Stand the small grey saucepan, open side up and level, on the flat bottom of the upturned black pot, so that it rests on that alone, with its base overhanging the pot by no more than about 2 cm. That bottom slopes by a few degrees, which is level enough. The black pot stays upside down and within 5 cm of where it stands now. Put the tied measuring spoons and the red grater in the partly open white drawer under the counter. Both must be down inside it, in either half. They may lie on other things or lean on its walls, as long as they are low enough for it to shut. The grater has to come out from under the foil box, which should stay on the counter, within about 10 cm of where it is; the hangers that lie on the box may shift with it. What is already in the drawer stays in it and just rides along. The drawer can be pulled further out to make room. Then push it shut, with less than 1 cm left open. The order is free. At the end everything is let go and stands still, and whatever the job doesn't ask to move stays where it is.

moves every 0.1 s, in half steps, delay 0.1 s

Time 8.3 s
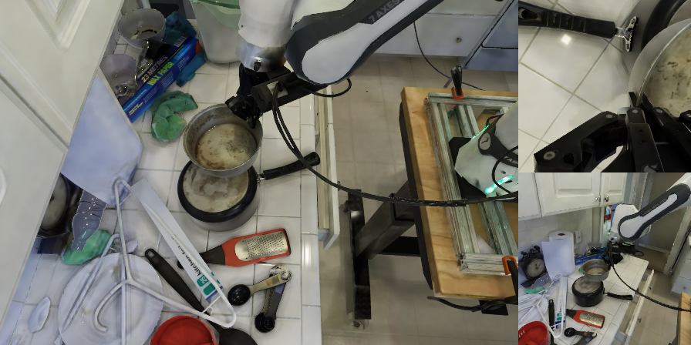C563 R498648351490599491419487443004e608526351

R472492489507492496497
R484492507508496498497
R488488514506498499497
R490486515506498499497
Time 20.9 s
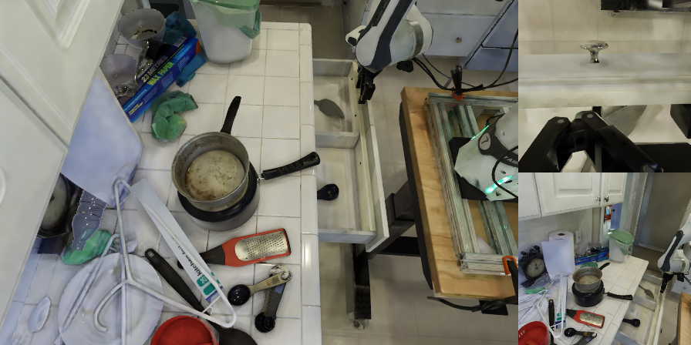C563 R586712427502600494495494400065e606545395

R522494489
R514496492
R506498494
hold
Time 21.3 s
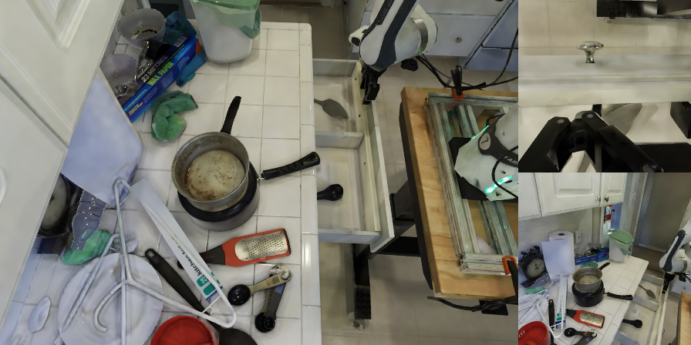C563 R589711426504600492494493400065e607544395

R494500501
R492502502
R492502502
R492502502
R492502502
R492502502
R492502502
R492502502
R483470499
R474438495
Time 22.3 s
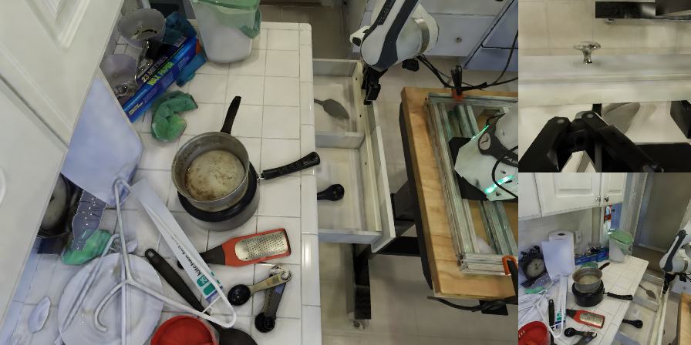C563 R590711426504600492494492400065e608543394

R458398469502496499500
R448368445503492501500
R442370402504484500500
R440384368505478501500
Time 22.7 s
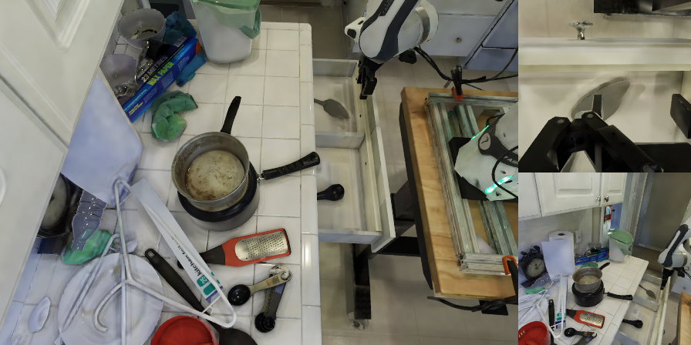C563 R581698421504600493497493400065e610535383

R444402347507476503500
R448418338507474503500
R449424340507472503500
R446426343507472503500
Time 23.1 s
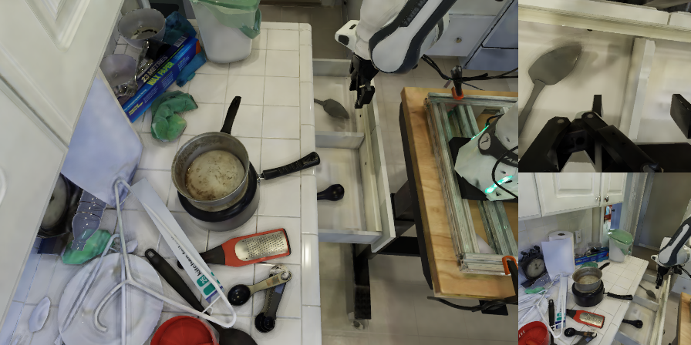C563 R570686398504600496511496401065e616525366

R443426345507472503500
R441426349507472503500
R441426349506472506500
R439428350506472506500
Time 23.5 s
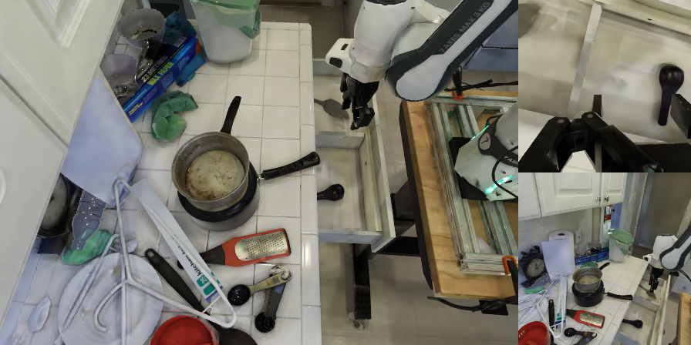C563 R560676374503600499525499403065e624521353

R437432351506474506500
R433436349505474504500
R428444347502474503500
R418450346500472504500
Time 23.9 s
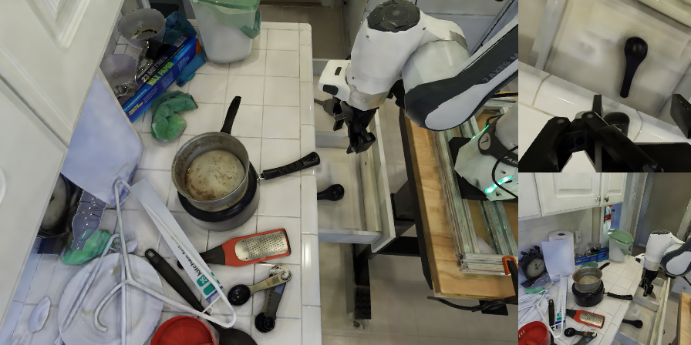C563 R552667352500600503539503408065e630519345

R411460343498472504500
R408468341495472503500
R406480337492472502500
R402490335491472501500
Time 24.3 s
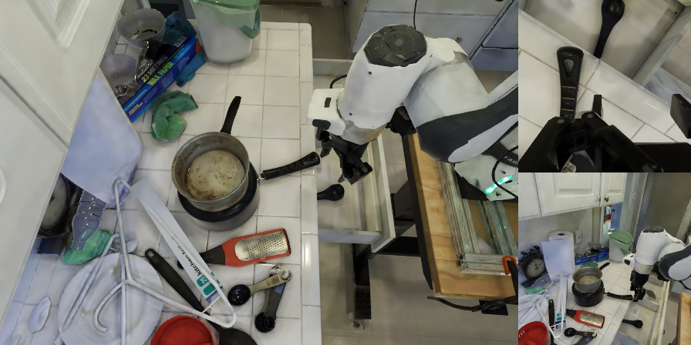C563 R541660329495600503552505415065e629520342

R396502334491472501500
R394512333490472499500
R392518329488474500500
R391522328487474498500
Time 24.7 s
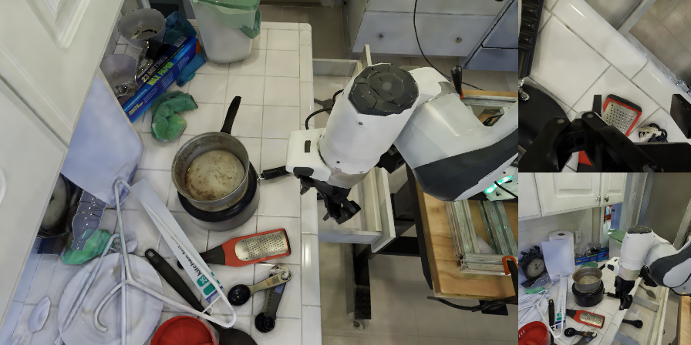C563 R528658306492600500563505423065e618522341

R393524331487474498500
R394524333487474498500
R406524358488478500500
R419522379490482499500
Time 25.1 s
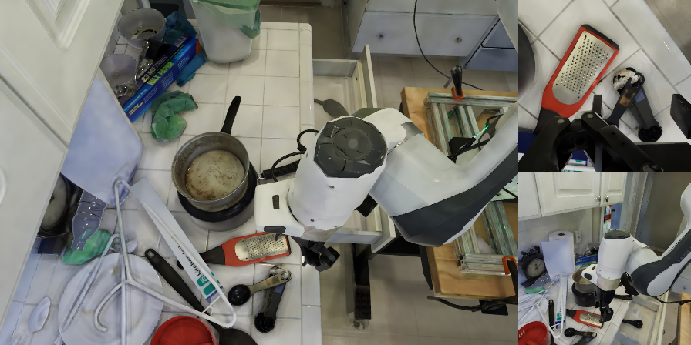C563 R517659287491599494572503430065e605527339

R443520420493488497500
R463516450496492498500
R476514472
R484510481
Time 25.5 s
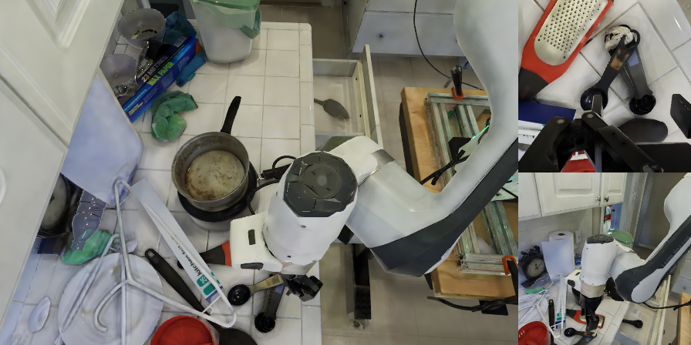C563 R509661276491599491575501434065e597533337

R491508485
R491506485
R492508486
R494506490
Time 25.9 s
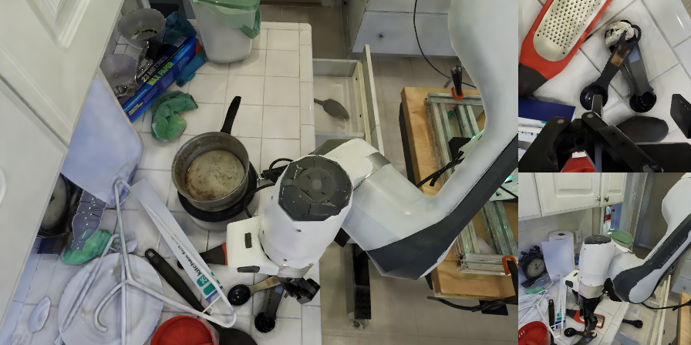C563 R509661275491599490576501435065e595534337

R497506495
hold
hold
R500498504
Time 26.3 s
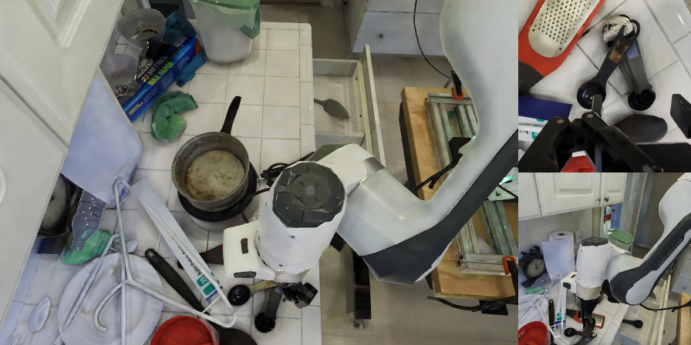C563 R508662274492599490576500435065e594535337

R500496504
R500496504
R500498504
R502498503
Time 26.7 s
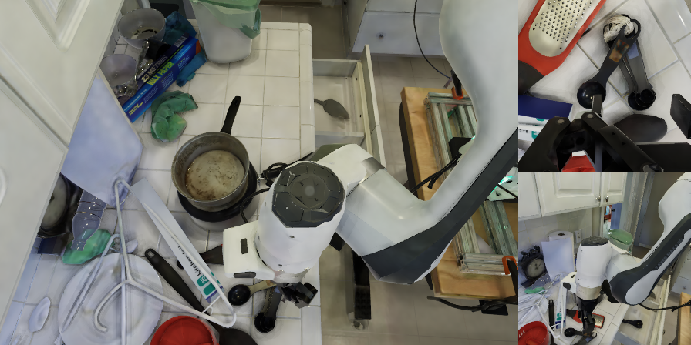C563 R508662274492599490576500436065e594535337

R502498503
R503496501
R503496501
R508530509504498495500
R513562518511498491500
R516596523514496489500
R515622521515496486500
R508622509512498488500
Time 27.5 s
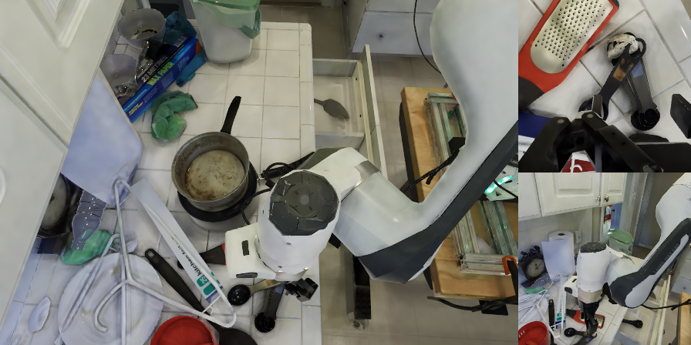C563 R511671279496600497579501438065e590538336

R500610500507500491500
R493592492
R488578488
R486552485
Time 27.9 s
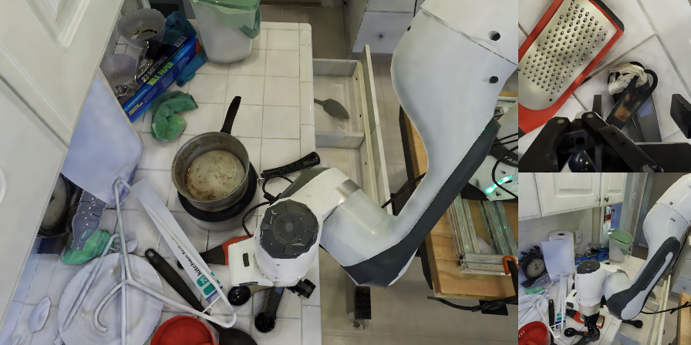C563 R513685281502600501580499440065e584544334

R485534483496506505500
R487520482496506505500
R488512484496504505500
R489510486496504505500
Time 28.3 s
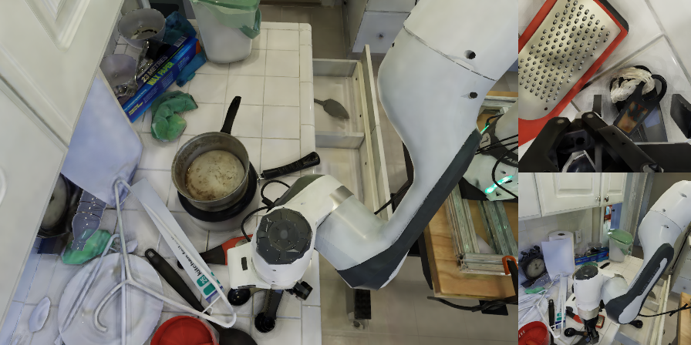C563 R512688280502600501580499439065e582547333

R490510487496504505500
R493512488
R495510491
R497506495
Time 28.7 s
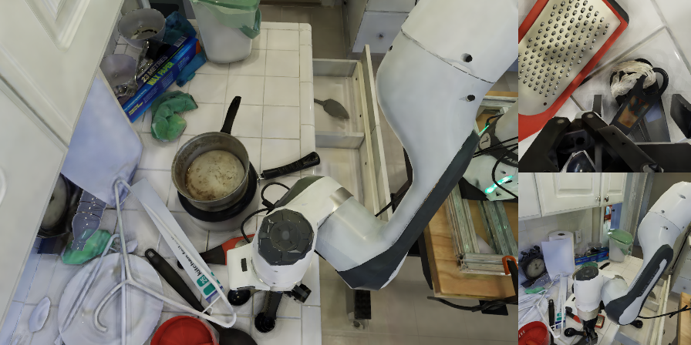C563 R511689279500600499579500438065e581547333

hold
hold
hold
hold
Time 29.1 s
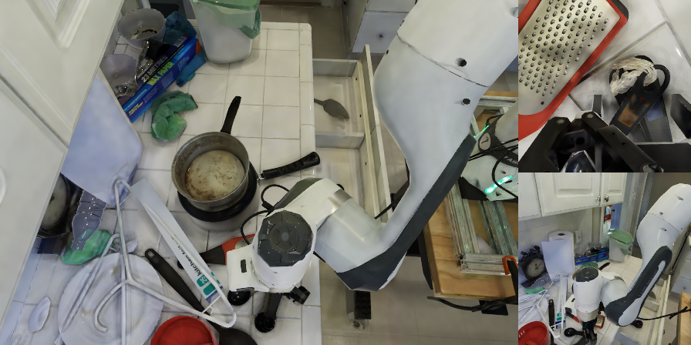C563 R511689278500600499578500438065e581548333

hold
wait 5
R503498501502500499460
R503498501502500499460
R504498502502500499460
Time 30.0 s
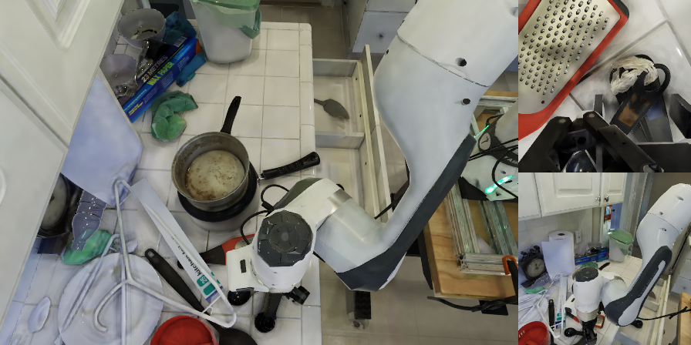C563 R511689278499600499579500438060e581548333

R502498503502500499460
R502498503502500499460
R502498503502500499460
R502498503
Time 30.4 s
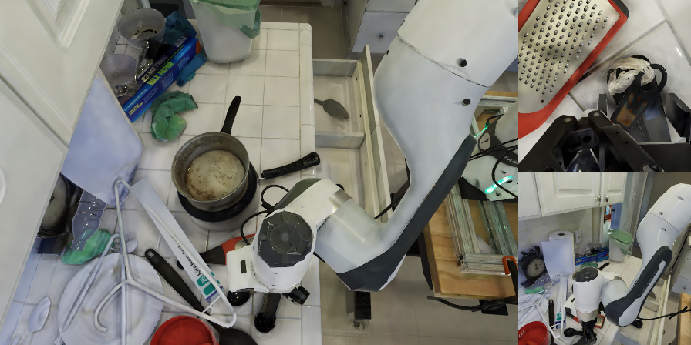C563 R511689278499600499579500438057e581548332

R502498503
R502498503
R502498503
R510472508
R515444514
R536416530
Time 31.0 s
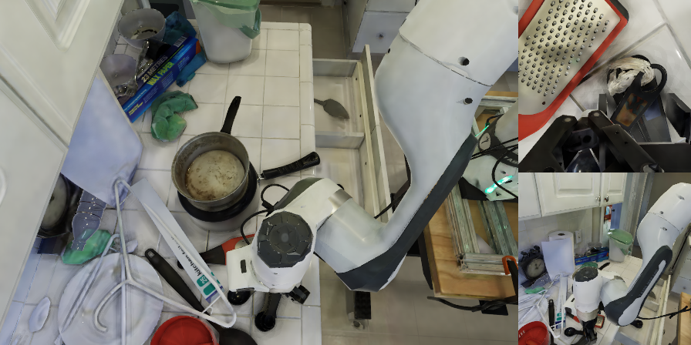C563 R511687279500600501579501438056e583546333

R560394541
R581384559496504498490
R594380572496504498490
R604400601496514498490
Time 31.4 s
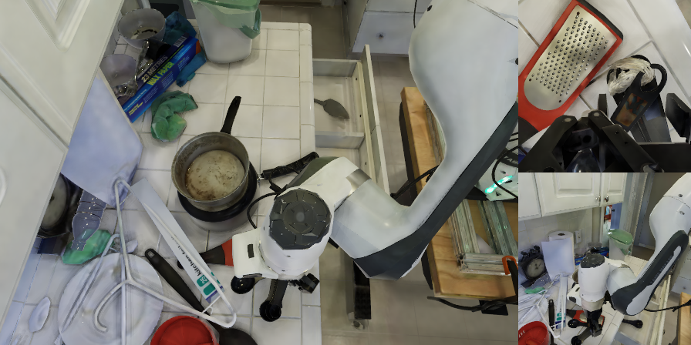C563 R516673285499600501577502436056e593536336

R612420622495522499490
R618448644496530500490
R620466655496536500490
R613478659496540505490
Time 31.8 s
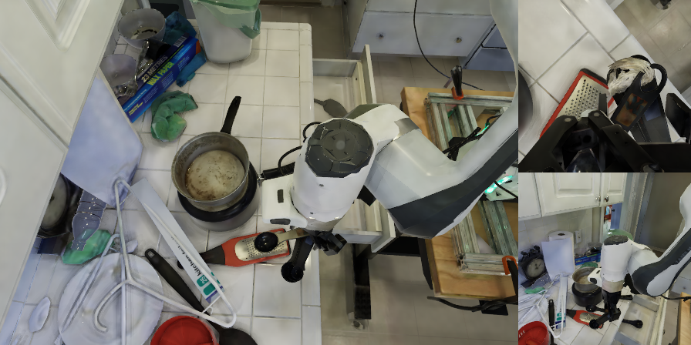C563 R530663304502600501567500426056e611525341

R606484658497542507490
R594490663496540509490
R586494665496538509490
R579500667496536509490
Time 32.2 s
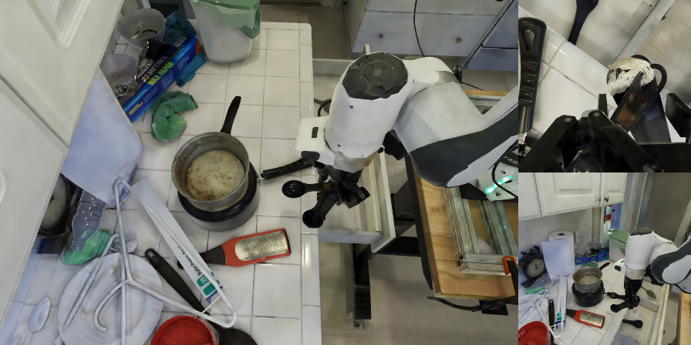C563 R543662324503600501552499415056e626520342

R571508670498534508490
R563516669498532508490
R556522669498530508490
R549528669499528510490
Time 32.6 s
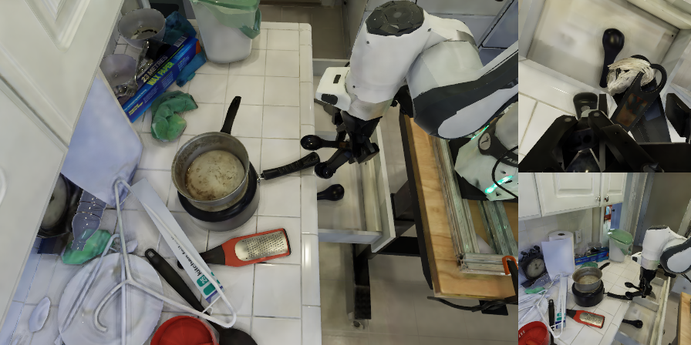C563 R555663352503600500533499406056e636519344

R544532672499526510490
R540536674501522509490
R540540676501522506490
R538546677502520503490
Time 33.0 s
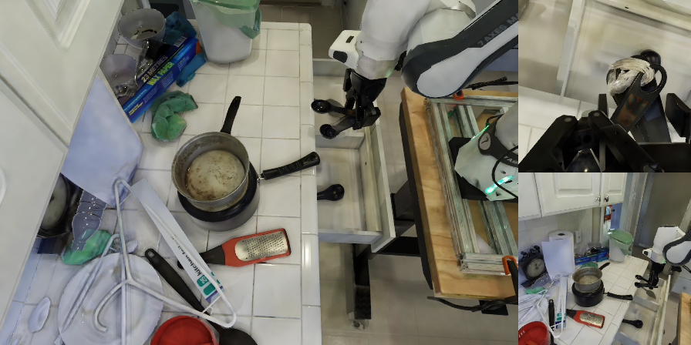C563 R561666374501600499520499402056e636519348

R535550680502520503490
R528552681502520503490
R524554686502522503490
R524554681503520501490
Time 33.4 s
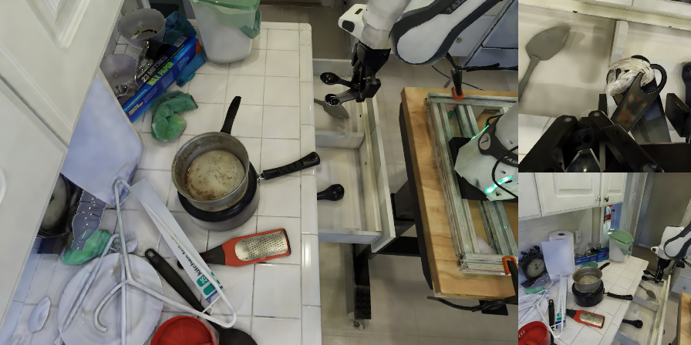C563 R569671401500600499506499400056e630520357

R522554678503520501490
R516548649501516502490
R508544623502514503490
R499534580502508503490
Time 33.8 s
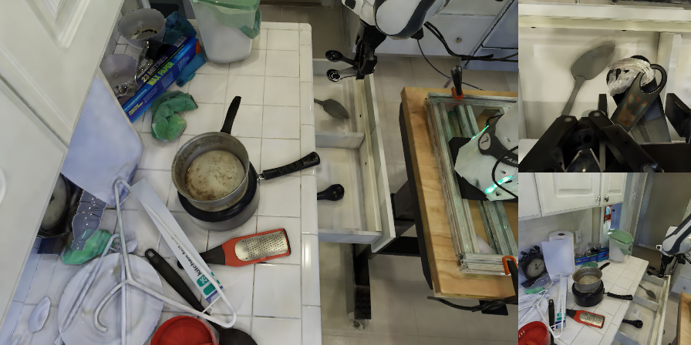C563 R574676423501600499495499400056e622523366

R494526548
R490518527
R490512518501498506490
R490510515501498506490
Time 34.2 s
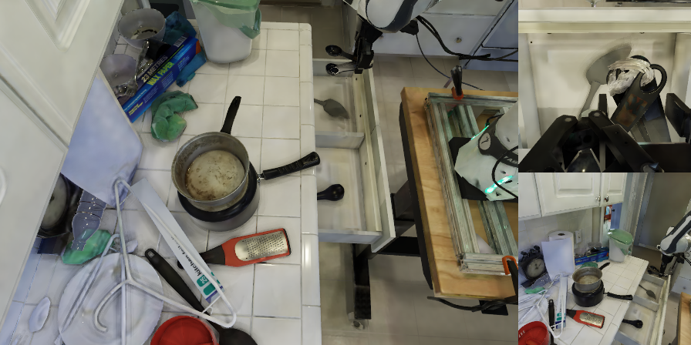C563 R574678427502600499494499400056e619525370

R492510514501498506490
R494510513
R496508509
R497506507
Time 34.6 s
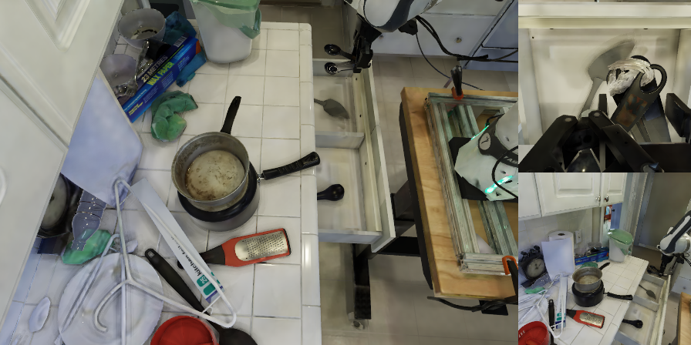C563 R574679428500600500494500400056e618526371

hold
hold
hold
hold
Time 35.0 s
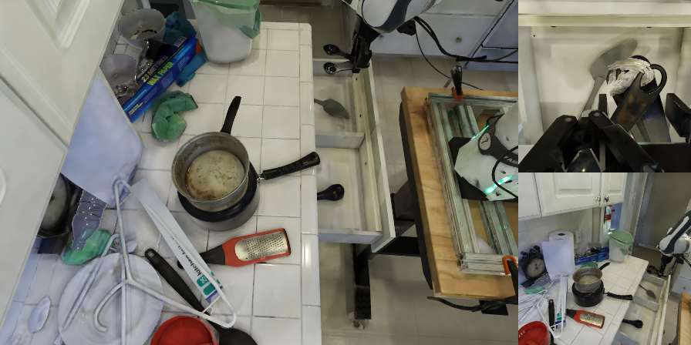C563 R573680429499600500495500400056e617527372

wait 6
R501524497
R502550499
R502590499
R503622498
R504644500
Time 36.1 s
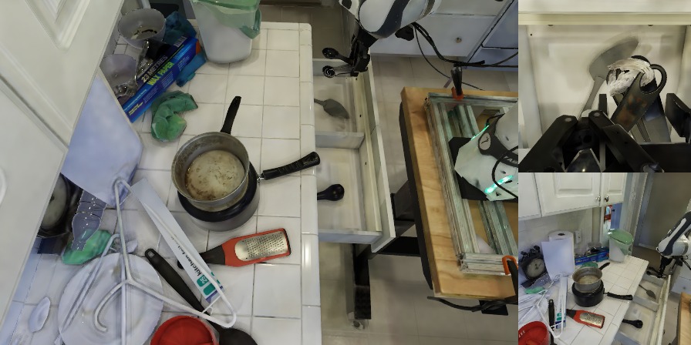C563 R573687428498600500494500400056e613530376

R500652504
R497656507
R494656510
R492646510
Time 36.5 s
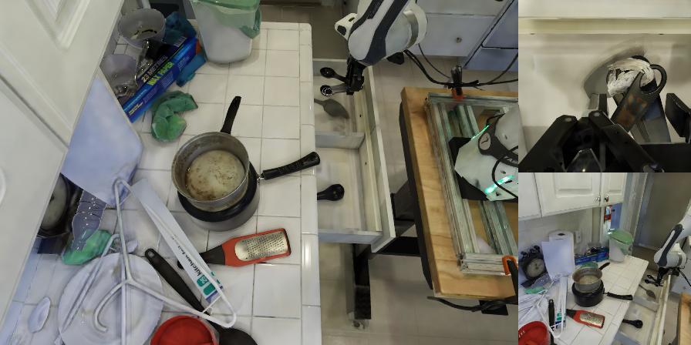C563 R574704427499600500494500400056e604541387

R492638510
R492618510
R491600508
R492582507
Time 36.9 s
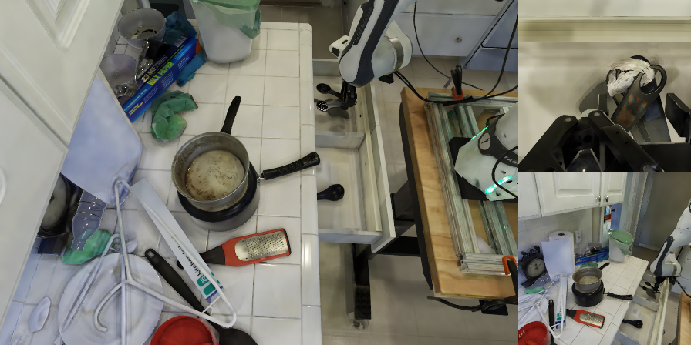C563 R574723428500600499494499400056e597556398

R492570507
R494548506
R494530506
R496518505
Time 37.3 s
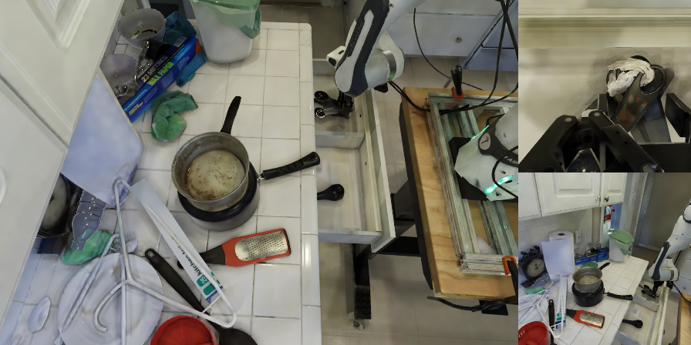C563 R574731428500600499494499400056e594563402

R495510503
R497506502
R497506499
R500506500
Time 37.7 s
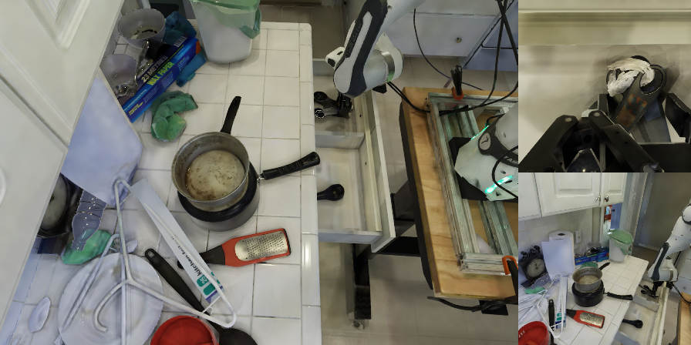C563 R573731429499600500494499400056e594565402

R500506500
R500506500
hold
hold
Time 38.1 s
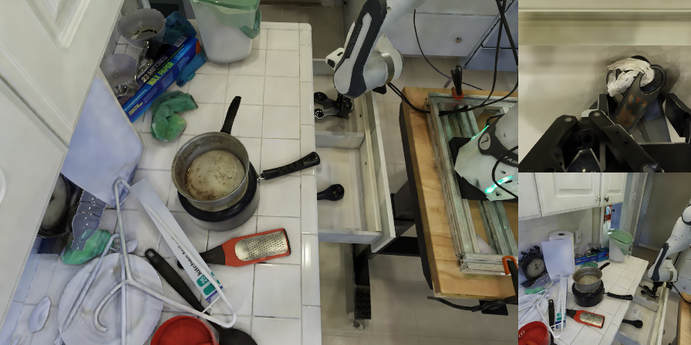C563 R573732429499600500494500400056e594565403

hold
hold
hold
hold
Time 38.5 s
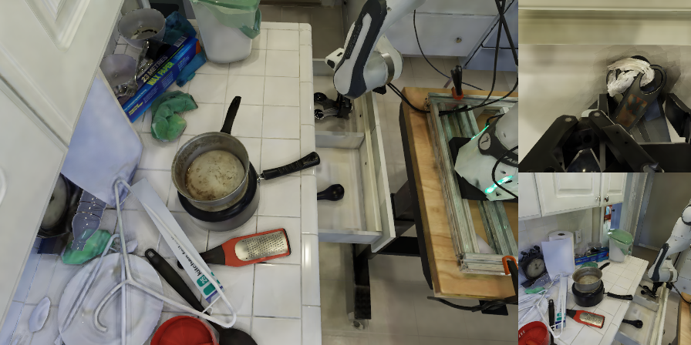C563 R573732429499600500495500400056e594565403

R500498500500502500516
R500498500500502500516
R500498500500502500516
R500498500500502500511
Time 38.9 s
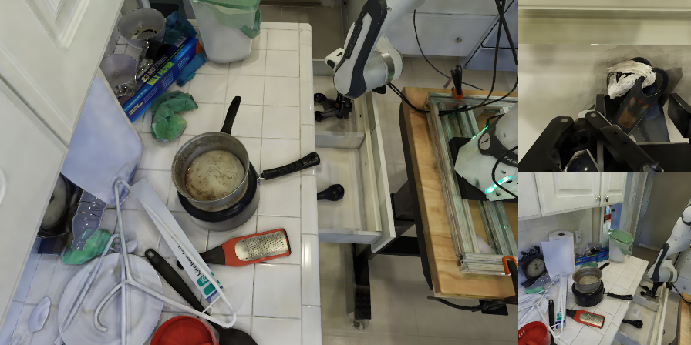C563 R573732429499600500495500400069e594565403

hold
hold
hold
hold
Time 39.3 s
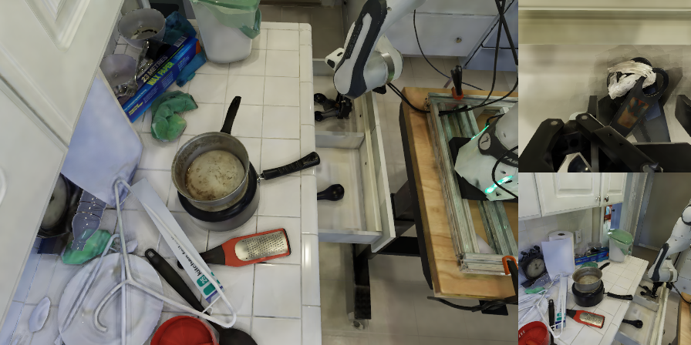C563 R573732429499600500494500400072e594565403

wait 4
R502468499
R502440499
R501394497
R507356491
